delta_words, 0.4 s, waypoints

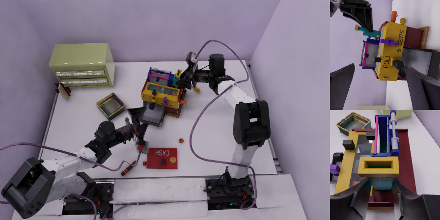R 75 760 618, -93 24 28, 28 -3 96, 34. L -73 769 418, 86 9 50, 7 95 -30, 86. Camera 958, 1 86 51, 100 -1 0

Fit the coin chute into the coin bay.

R left 3 down 4 away 1 tipaway 0 close 34 L right 0 tipaway 0 open 1
